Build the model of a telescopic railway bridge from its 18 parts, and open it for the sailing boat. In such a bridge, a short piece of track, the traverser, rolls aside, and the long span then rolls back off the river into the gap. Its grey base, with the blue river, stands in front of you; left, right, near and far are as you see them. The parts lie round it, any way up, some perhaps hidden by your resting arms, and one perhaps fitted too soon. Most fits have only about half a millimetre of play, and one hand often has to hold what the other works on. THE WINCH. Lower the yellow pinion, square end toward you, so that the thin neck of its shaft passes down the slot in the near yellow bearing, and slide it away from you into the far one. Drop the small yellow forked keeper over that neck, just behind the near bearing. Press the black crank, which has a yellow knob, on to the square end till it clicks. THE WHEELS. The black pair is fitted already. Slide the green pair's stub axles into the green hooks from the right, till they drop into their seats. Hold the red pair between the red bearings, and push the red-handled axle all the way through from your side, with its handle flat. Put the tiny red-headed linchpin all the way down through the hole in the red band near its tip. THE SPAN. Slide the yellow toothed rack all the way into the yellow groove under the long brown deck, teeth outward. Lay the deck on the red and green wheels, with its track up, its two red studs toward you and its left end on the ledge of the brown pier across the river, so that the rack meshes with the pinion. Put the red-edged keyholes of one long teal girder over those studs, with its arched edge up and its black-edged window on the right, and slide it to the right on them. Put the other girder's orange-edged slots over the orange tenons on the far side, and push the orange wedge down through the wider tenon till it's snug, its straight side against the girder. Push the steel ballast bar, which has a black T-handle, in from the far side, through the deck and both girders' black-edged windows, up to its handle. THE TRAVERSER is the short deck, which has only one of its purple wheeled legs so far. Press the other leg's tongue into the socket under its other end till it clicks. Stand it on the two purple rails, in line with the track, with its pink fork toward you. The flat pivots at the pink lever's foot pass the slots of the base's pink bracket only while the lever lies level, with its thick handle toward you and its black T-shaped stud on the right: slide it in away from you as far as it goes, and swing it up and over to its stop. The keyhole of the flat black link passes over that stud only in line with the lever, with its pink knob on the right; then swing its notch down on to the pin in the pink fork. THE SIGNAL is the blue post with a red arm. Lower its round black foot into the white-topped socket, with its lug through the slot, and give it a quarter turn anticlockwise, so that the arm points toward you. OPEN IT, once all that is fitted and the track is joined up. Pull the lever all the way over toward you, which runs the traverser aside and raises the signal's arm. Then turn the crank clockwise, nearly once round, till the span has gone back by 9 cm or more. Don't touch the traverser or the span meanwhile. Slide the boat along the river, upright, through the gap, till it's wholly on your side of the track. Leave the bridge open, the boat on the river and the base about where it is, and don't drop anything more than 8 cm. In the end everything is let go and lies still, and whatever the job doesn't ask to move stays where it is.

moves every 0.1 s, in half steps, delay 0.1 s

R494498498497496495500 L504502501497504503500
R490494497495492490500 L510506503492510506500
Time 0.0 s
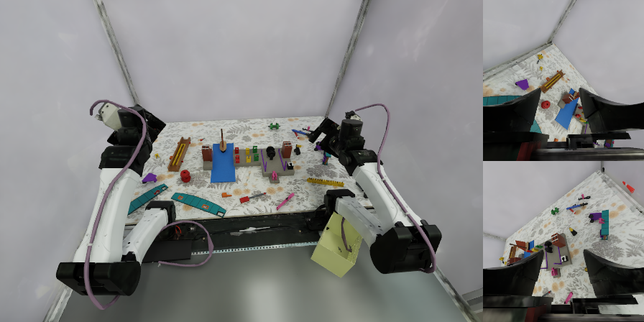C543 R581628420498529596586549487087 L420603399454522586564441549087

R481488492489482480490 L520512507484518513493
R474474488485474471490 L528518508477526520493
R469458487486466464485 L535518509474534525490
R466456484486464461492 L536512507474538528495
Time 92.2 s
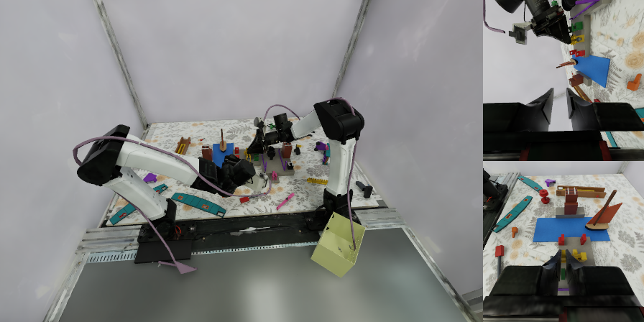C543 R508657435404526494494500600009 L495635396525534590482594470030

R500504500
R500506500
R500506500
R500506500
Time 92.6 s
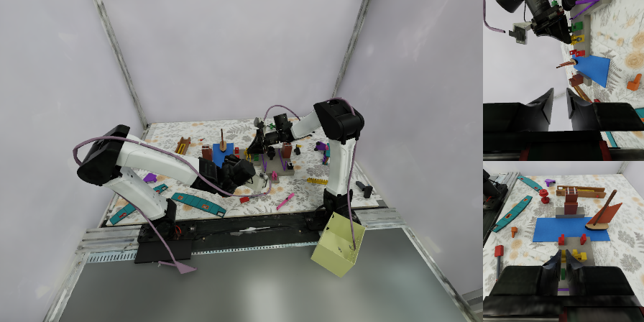C543 R508657435403526494494500600009 L495635396525534590482594470030

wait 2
R500504497
R500508497
R500508497
R500506500
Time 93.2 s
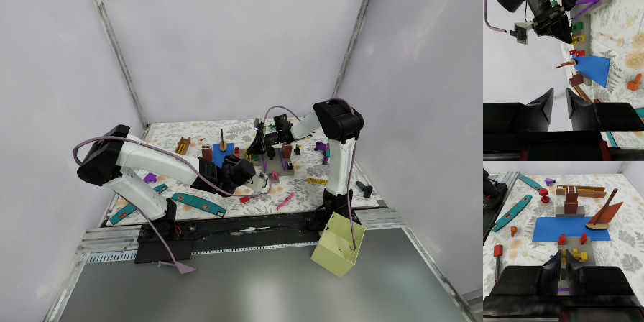C543 R508658435403525495494499600009 L495635396525534590482594470030

R500504500
hold
R501504498
R501508498
R501508498
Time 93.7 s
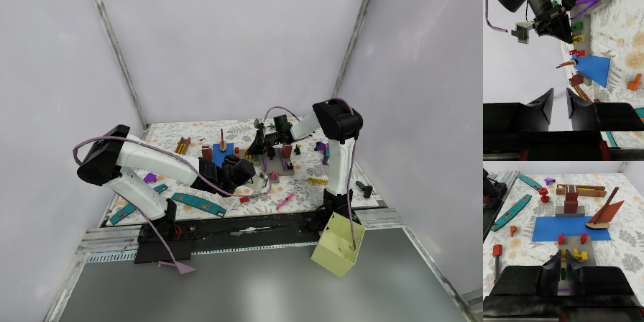C543 R508658435403525495494499600009 L495635396525534590482594470030

R500506497
R500504497
R500504497
hold
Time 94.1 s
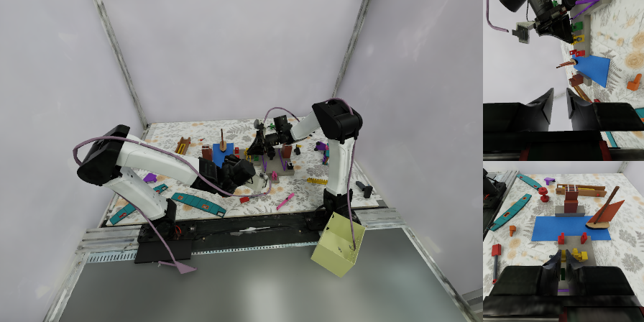C543 R508659435403525495494499600009 L495635396525534590482594470030

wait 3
R501500498499500502518
R501500498499500502518
R501500498499500502516
hold
R497496500
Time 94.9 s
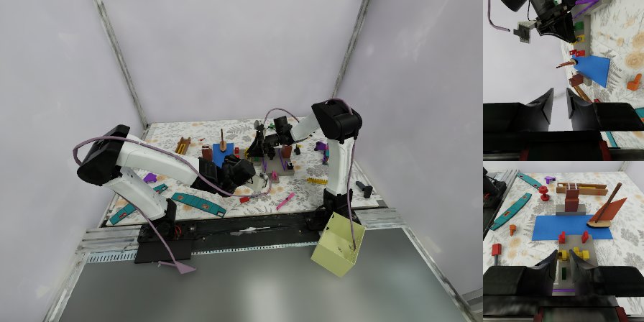C543 R508660434403526495494500600026 L495635396525534590482594470030

R497496500
R497496500
hold
hold
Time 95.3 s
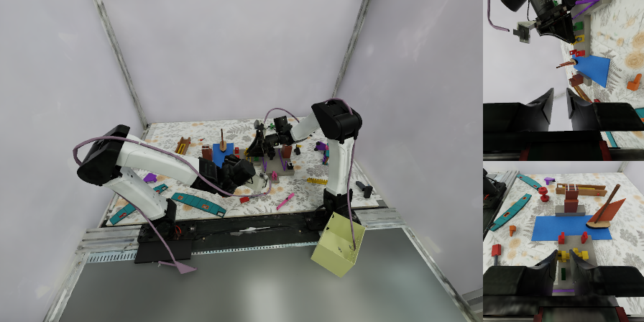C543 R508659435403525495495500600026 L495635396525534590482594470030

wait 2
R500490500
R501484498
R503468500498500499500
R502450501
R513440506493506496500
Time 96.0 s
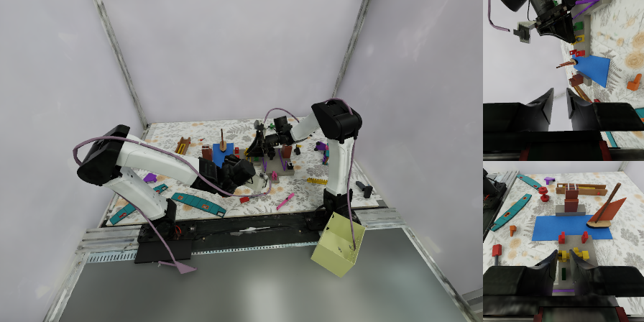C543 R508660434404526494495503600026 L495635396525534590482594470030

R524426518491514492500
R543430526485524487500
R558444531477532480500
R569460533471538475500
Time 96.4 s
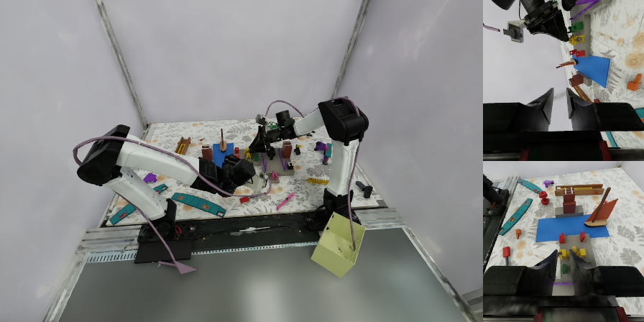C543 R513652437404529499501508600026 L495635396525534590482594470030

R573472531468540473500
R578474532468542473506
R579472531469542471506
R582470531469542471506
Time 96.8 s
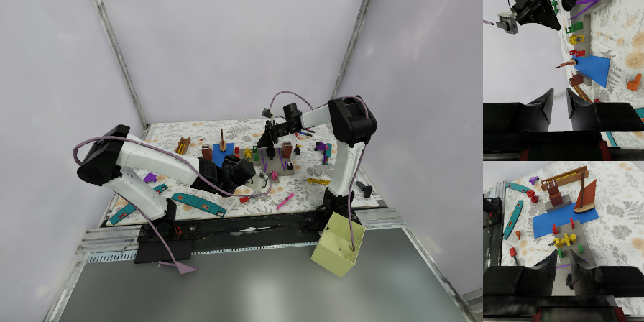C543 R523651442409540511521523595031 L495635396525534590482594470030

R583468529469542471500
R587468527471542470500
R590470524471542470500
R595470521474544469500
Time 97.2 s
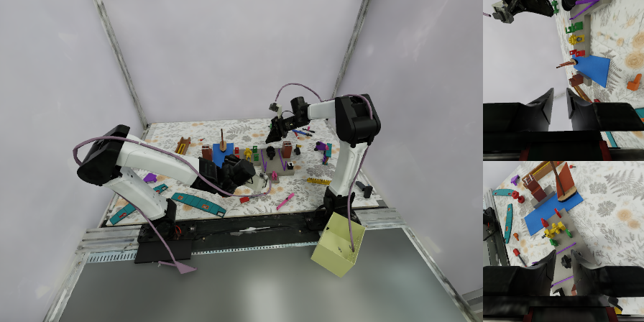C543 R534648448418553521542532585032 L495635396525534590482594470030

R598474518474544469500
R603480512476544466506
R606480509479544466506
R608486506486544464505
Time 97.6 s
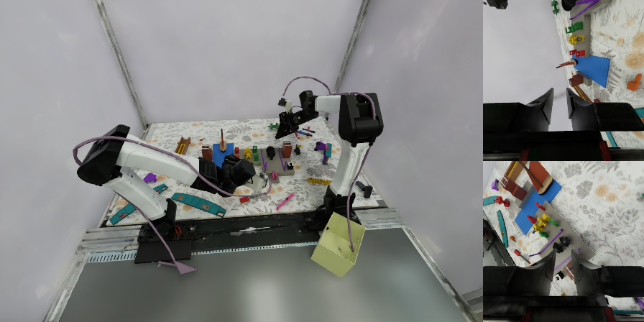C543 R548647452430565529562535570037 L495635396525534590482594470030

R611492503489544461500
R585486499495534469500
R584490498502532467500
R586496498506532466500
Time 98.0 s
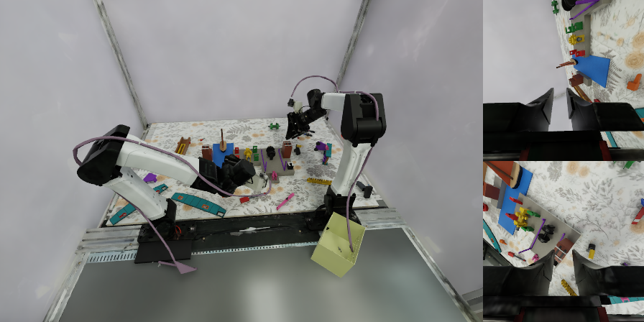C543 R560649452445576535577530556038 L495635396525534590482594470030

R572494496506526468500
R572512493506524466500
R564520497507520467500
R562526495507520467500
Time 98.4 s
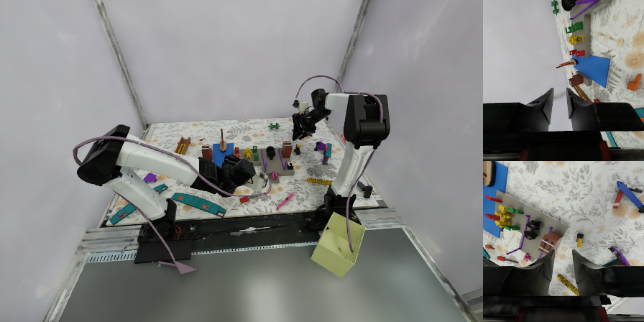C543 R569653451460582540586519548038 L495635396525534590482594470030

R551512499509516471500
R540504508509512474500
R532500512510510477500
R529502509508508478500
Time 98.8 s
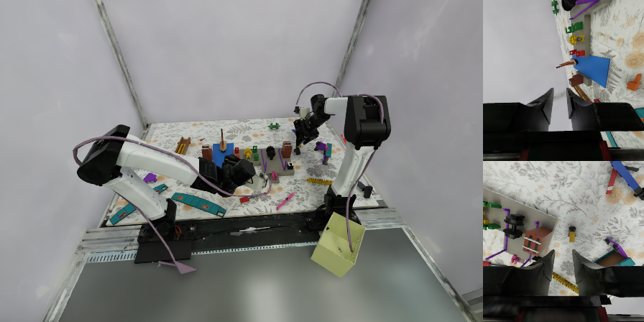C543 R574657451470586542590510543038 L495635396525534590482594470030

R525506505507508480500
R519508503506506481500
R513504503505504485500
R508502507505502488500
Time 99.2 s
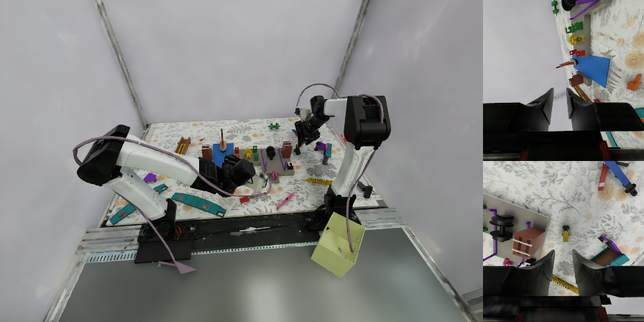C543 R576659451476587543591505541038 L495635396525534590482594470030

R506504508503502490500
R503508508502502491500
R503508505502502491500
R503508503501502493500
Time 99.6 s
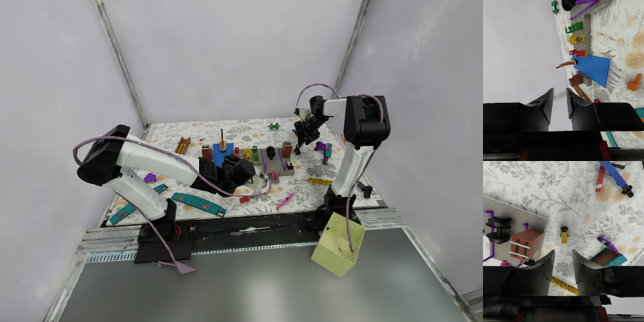C543 R576660452478587544591503540038 L495635396525534590482594470030

R504502501501502493500
R504502501501502493500
R504502501501500493500
R504502501501500493500
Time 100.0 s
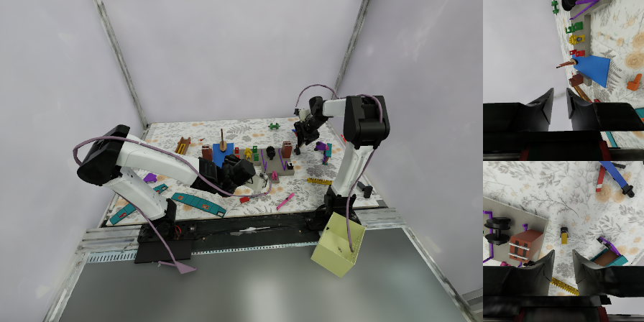C543 R576660452478587544592503540038 L495635396525534590482594470030

R504500501502500494500
hold
hold
hold
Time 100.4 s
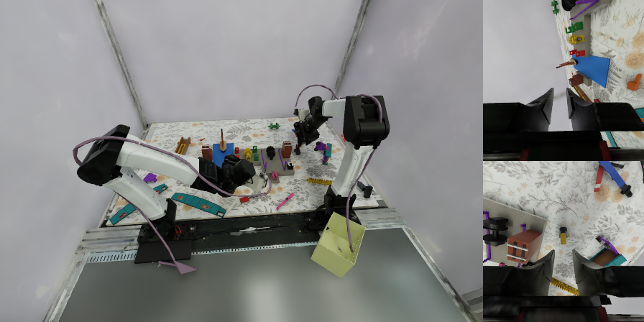C543 R577661452480587544592501540038 L495635396525534590482594470030

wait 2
R497504503
R495510506
R493526515
R489542522
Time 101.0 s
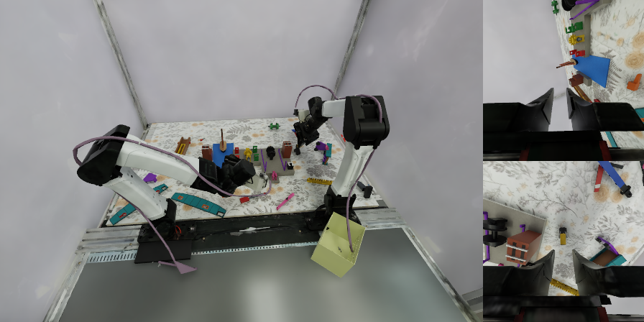C543 R576661453480587545592500540038 L495635396525534590482594470030

R488554526
R488552526
R491540526
R493526523
